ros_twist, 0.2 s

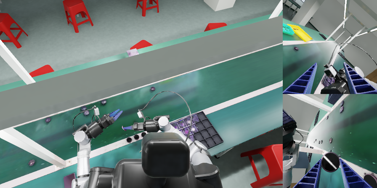R 397 161 147, 13 95 -27, 34 -30 -89, 41. L 456 188 293, 66 -74 10, -58 -41 70, 61. Camera -83 49 1292, 56 0 -83, -1 -100 0

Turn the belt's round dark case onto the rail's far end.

right_twist: {linear: {x: -0.069, y: 0.036, z: -0.095}, angular: {x: -0.36, y: -0.54, z: 0.31}}
right_gripper: {position: 0.030}
left_twist: {linear: {x: -0.001, y: -0.005, z: -0.006}, angular: {x: 0.01, y: 0.00, z: -0.01}}
left_gripper: {position: 0.062}
